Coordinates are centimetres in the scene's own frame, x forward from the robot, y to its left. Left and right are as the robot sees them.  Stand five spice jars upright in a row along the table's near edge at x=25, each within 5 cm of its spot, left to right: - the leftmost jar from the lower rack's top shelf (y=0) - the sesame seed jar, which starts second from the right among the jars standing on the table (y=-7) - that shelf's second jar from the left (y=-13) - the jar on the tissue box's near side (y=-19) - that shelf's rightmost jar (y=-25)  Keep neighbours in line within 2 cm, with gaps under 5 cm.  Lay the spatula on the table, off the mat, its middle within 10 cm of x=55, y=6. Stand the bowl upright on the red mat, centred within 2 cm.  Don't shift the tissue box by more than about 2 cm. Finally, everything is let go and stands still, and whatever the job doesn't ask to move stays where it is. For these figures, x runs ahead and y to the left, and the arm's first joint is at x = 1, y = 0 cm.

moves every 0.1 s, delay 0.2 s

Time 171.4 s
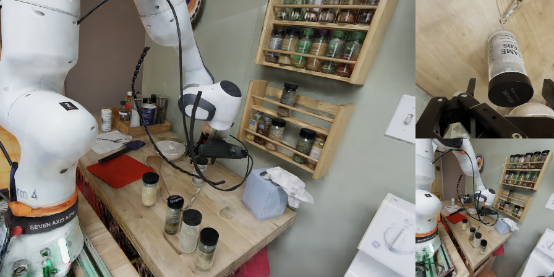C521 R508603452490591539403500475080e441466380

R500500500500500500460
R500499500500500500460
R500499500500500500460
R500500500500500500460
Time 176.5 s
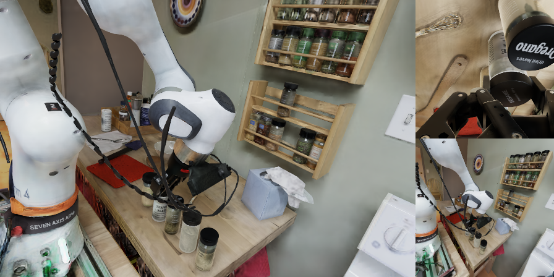C521 R480603396467591525438500421050e420463345

R498501499
hold
hold
hold
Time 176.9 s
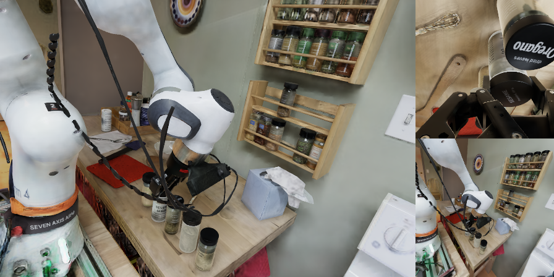C521 R480603396468591525439500421050e419463344

hold
R500501500500501500530
R500501500500501500530
R500501500500501500530
R501499500500501500524
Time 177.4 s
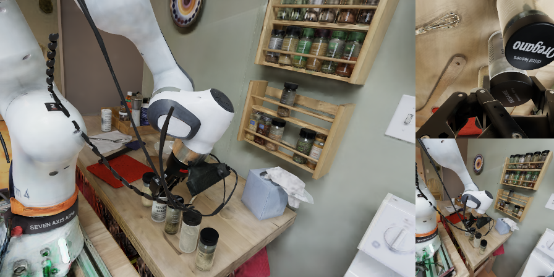C521 R479603396467591525439500421053e419463344

R504498501500500499515
R505497501500500499506
R504497501
R503497501
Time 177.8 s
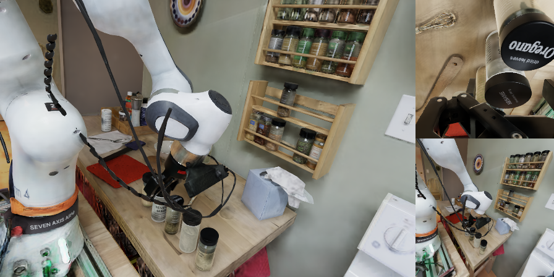C521 R479604395467591525439500421080e419463344

R503497501
R502497501
R501498501
hold
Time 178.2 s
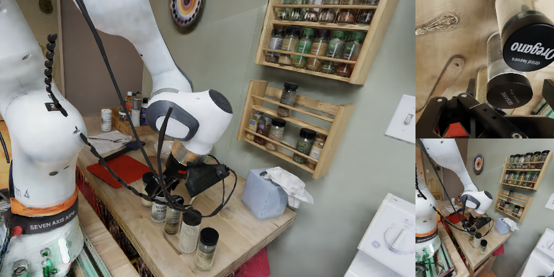C521 R479603395468591525439500421080e419463344

hold
R499497501
R499494501
R499484501
R499475501
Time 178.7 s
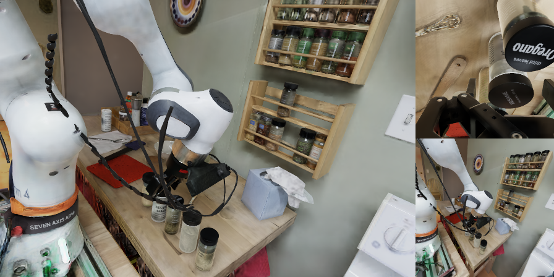C521 R480603396469592525439501421080e419463344

R496460509
R494448515
R483454537
R472465555
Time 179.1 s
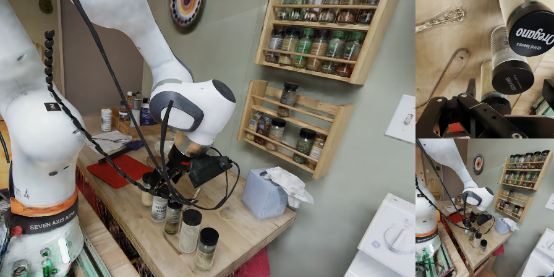C521 R480597397468592524439500421080e415464341

R461480572
R454490584
R452498587500502503500
R454503588500504502500
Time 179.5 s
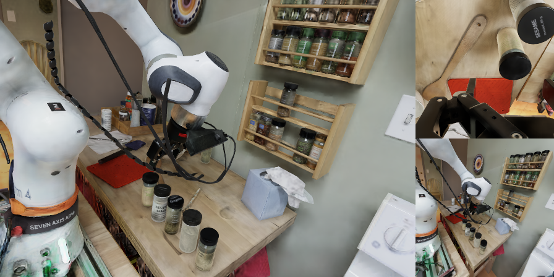C521 R474585413469592524440501420080e409466337

R456509587497511501500
R458514587495517500500
R459520583491526500476
R459526579488532499476
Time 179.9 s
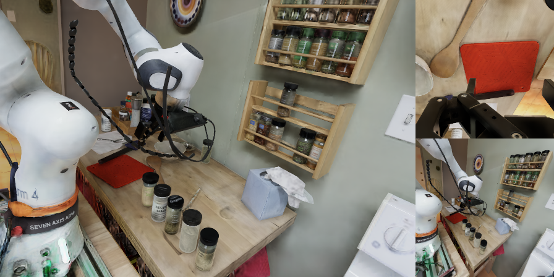C521 R459583438471592525436501424080e414464340

R462530569487535499478
R465532562487537499487
R469532554488536500500
R473532549488535499500
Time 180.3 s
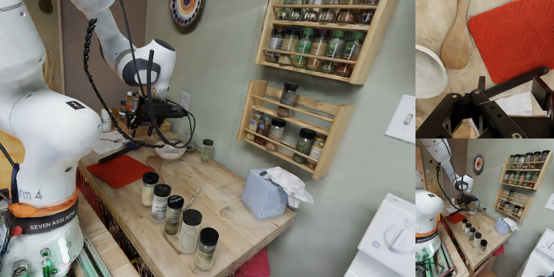C521 R446587459482596523416497446057e417462354

R477531545489533499500
R479530544489532499500
R479529544489532499500
R478529544489532500500
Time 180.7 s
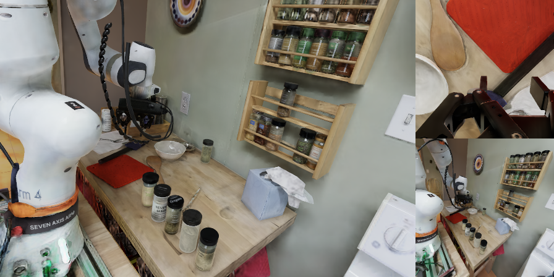C521 R436593472492598516402496479055e419462369

R477529543490531500500
R476529540489529501500
R479527533489525502500
R481524528490521502500
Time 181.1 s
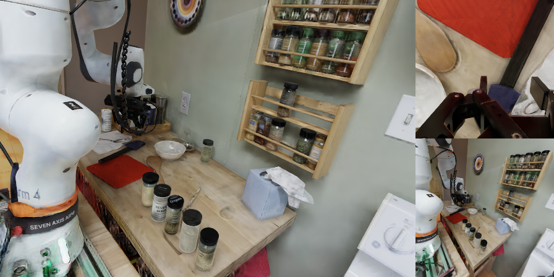C521 R429598484500599510401499510055e424464382

R486520519492514502500
R492517512493509501500
R496514505495505501500
R499511500495503501500
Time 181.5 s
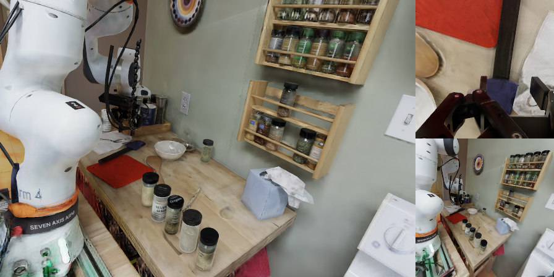C521 R424602492501600504404500530055e428468392

R499510498496501501500
R499509497496501501500
R499509496496500501500
R499509497497500501500
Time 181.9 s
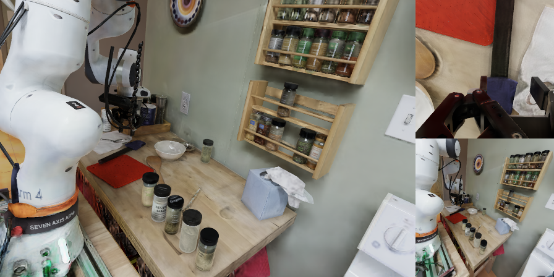C521 R424603493501600503405500533055e429469395

R499507499
R499504500
hold
hold
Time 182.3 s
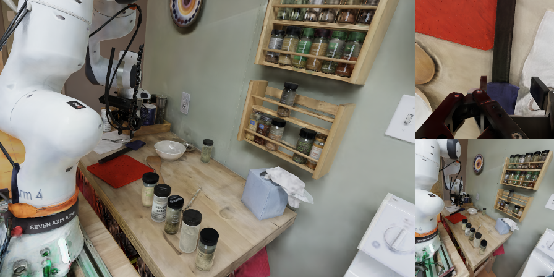C521 R423605492500600500406500533055e430470397

R500498500
R500498499
R501498499
R501498499
R501498499
R501498499
R501498499
R501498499
R500498499
R500499499
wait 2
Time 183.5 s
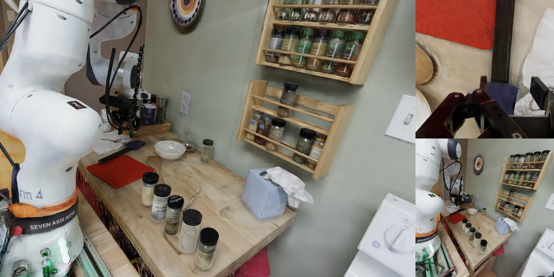C521 R423605493500600500406500533055e430470397

R500500498
R500500498
hold
R500502498
R500504498
R500509499
R500514500
R500522502
R500529504
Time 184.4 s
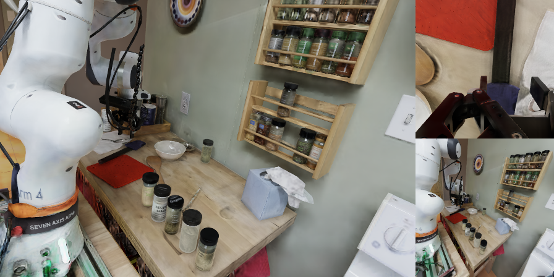C521 R423605492500600499406500533055e430470397

R500535506
R499538507502501500500
R498537508
R497535508502503500500
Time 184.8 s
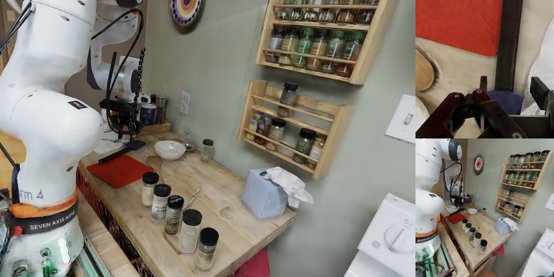C521 R424611491500600498405501532055e431472400

R497530509502503501500
R497526509502503501500
R497520510503502500500
R498516511503502500500
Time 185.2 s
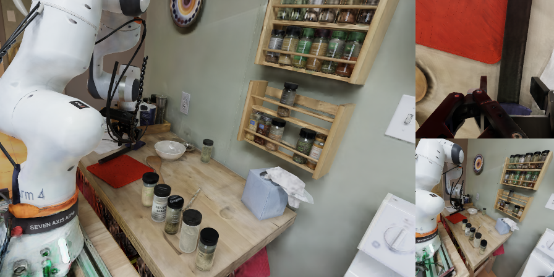C521 R424619490500600497405501532055e432475405

R497512511503502500500
R497509511503502500500
R497508511503502500500
R497508511503503500500
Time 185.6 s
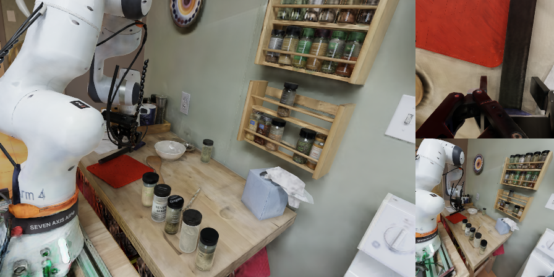C521 R424621490500600498405501531055e432476406

R498508509
R498506506
R500504504
hold
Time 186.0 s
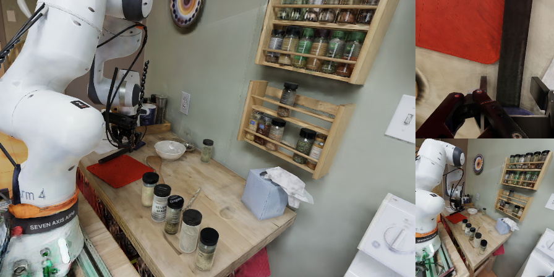C521 R424623492500600500406500533055e433477408

hold
R500498499
R500498498
R500498498
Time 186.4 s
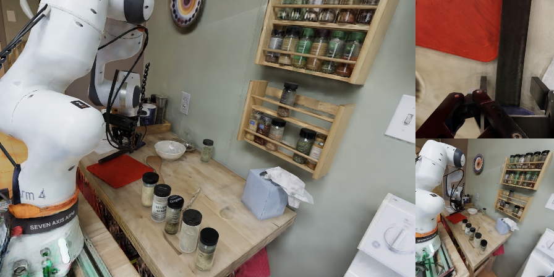C521 R424624493500600500406500534055e433478409

R500498498
R500498498
R500498498
R500498498
R500498498
R500498498
R500498498
R500498498
R500499498
R500499497
R500500497
R500500497
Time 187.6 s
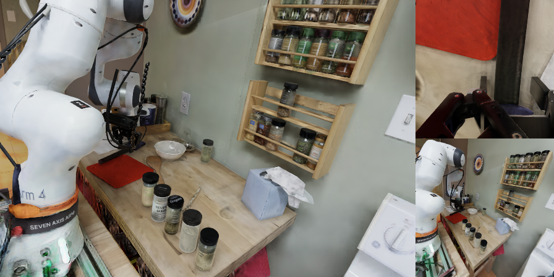C521 R423623494500600501406500534055e433478409

hold
hold
R501500500499500500460
R500500500499500500460
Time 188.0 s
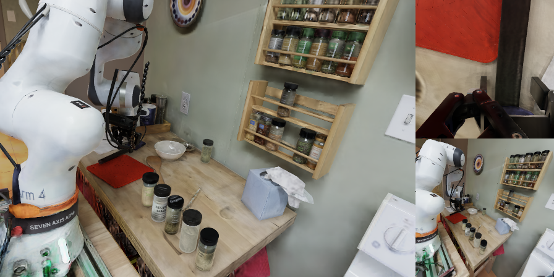C521 R423623493500600500406500534055e433478408

R500500500499500500460
R500500500499500500460
R500500500499500500465
R500500500499500500471
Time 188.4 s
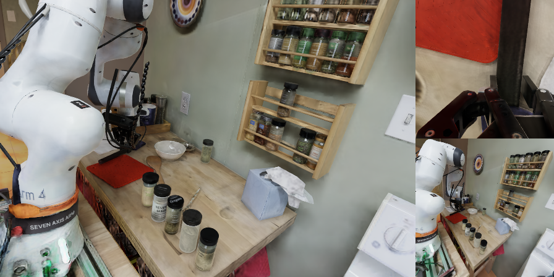C521 R423623493500600500406500534032e433478408

R500500501500500500471
R500500501500500500471
hold
hold
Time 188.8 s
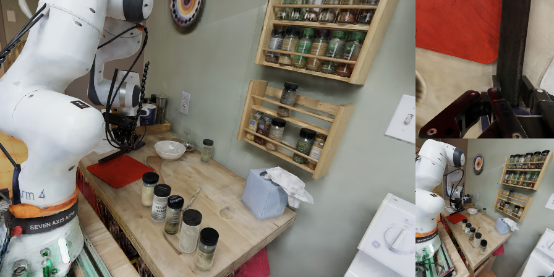C521 R424623492501600500406501534029e433477408

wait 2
R501498501
R502497500
R506494495
R511491491
R518484481
R524479472
R522462466500501501490
R517446463500502501490
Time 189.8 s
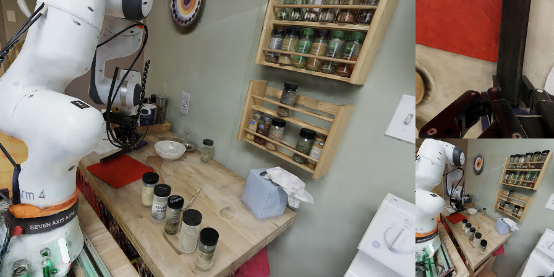C521 R426621491501600500406501535029e432476406

R519433460501504501490
R523426456501505500490
R544441452501506500490
R562459449501507500490
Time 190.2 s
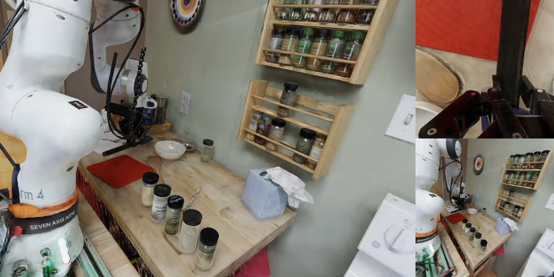C521 R433608484500600499408500540029e430469394

R578480449501508500490
R584495452501508500490
R585502455501507501490
R583504459501507501490
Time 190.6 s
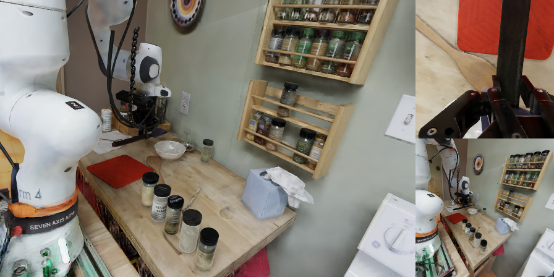C521 R451594472501600499413501548029e426463377

R582504463502506501490
R581504465502506500490
R578511475502505500490
R577518486502504500490
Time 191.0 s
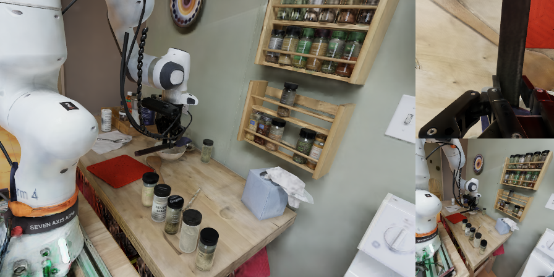C521 R476594459500600498418501557029e429463374

R571531505
R565543519
R556552529
R549556533
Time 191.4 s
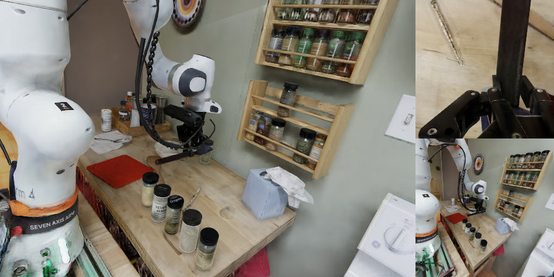C521 R496596452500600499422500562029e435464377

R539556531
R531553527
R523547521
R517541516
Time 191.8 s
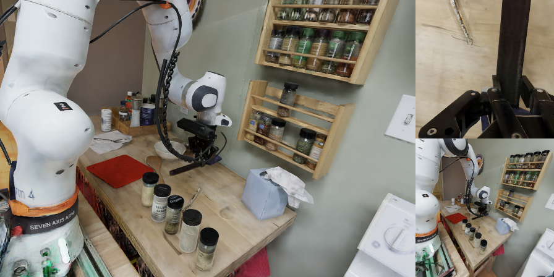C521 R507609459500600498422501562029e446471390

R513532512
R511526509
R509519507
R508515506
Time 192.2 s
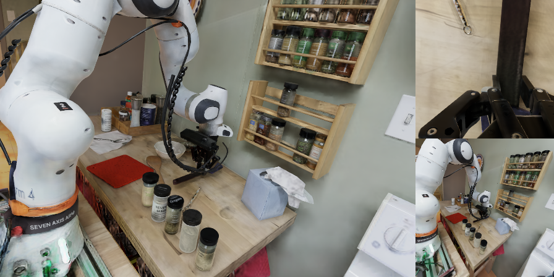C521 R510619462499600498422501562029e452476397

R507511506
R507509506
R507508505
R507508505
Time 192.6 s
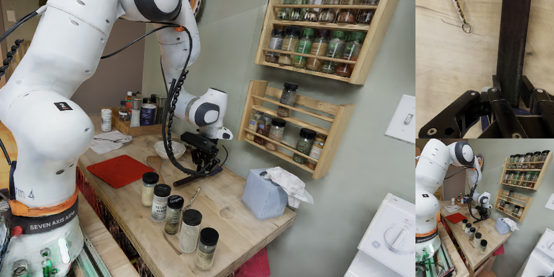C521 R511622462499600498422501562029e453478399

R506508505
R505508503
R504506502
R503503501
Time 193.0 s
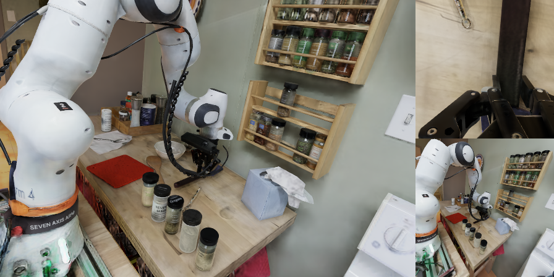C521 R511623463500600499421500561029e454478399

R502501500
hold
hold
hold
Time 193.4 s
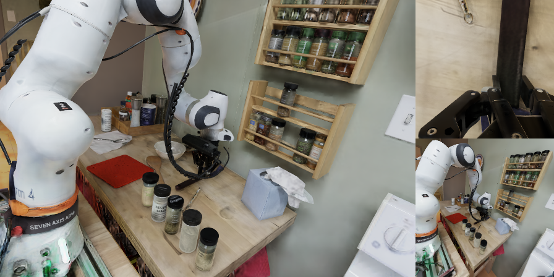C521 R513623464500600500420500561029e454479400

hold
hold
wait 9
R499501499499501500521
R499501499499501500521
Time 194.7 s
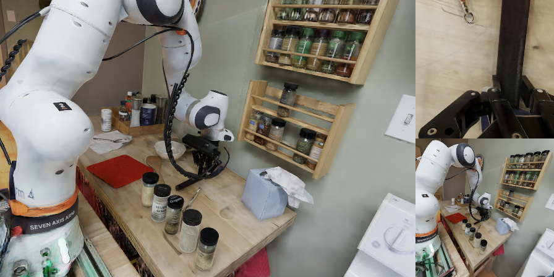C521 R513623464500600500420500561029e455479400

R499501499499501500521
R500499500500501500515
R501497499500501499506
R502497500
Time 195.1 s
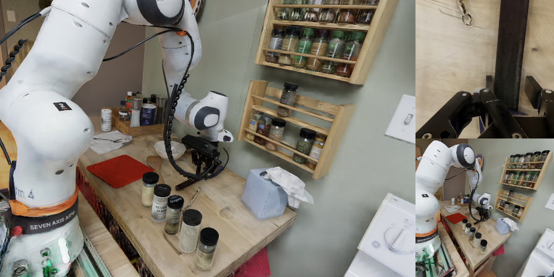C521 R512624464499600500420500560047e455479400

R502497500
R502497500
R502497500
R502497500
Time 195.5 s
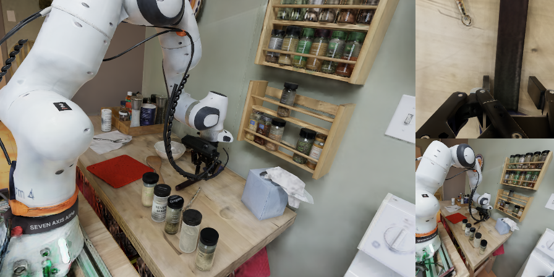C521 R512625463499600500421500561050e455479400

R501497500
R500497500
R500495500
R500493499
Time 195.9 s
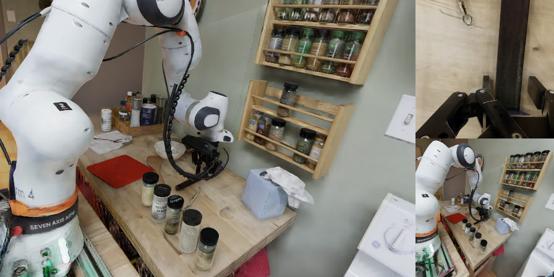C521 R512624463500600500421500561050e455479400

R500483499
R499474498
R494457498
R488443498
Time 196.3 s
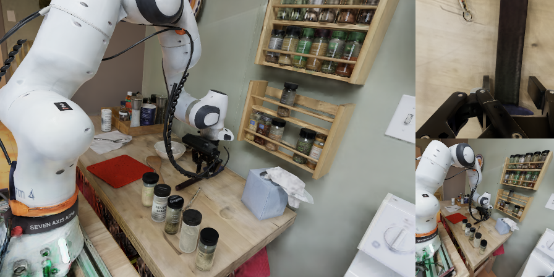C521 R513622464501600501421500561050e454478399

R467438503
R449438509
R428450514497498501500
R415462517497496500500
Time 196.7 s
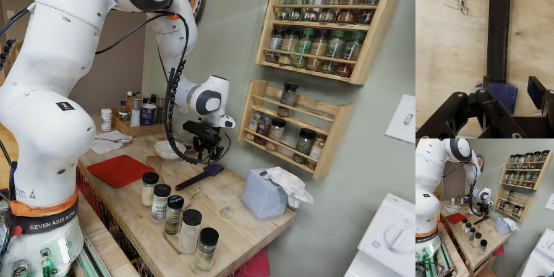C521 R511608468501600502421500562050e448473394

R410477521495489495495
R410487523494482490495
R419497524493474484500
R428503524492470481500
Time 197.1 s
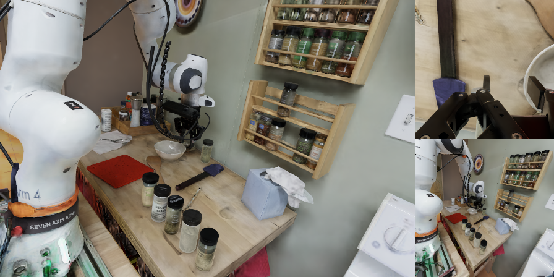C521 R487596477504600501417503556047e437468388

R441507524492467480500
R450509524492467480500
R460511523493469481500
R466513522493471482500
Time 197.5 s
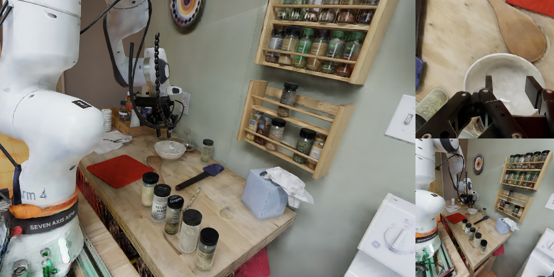C521 R464596486524597500407523528044e430467389

R475512519493477485500
R482509518494482487500
R491506514495489491500
R497504510496493493500
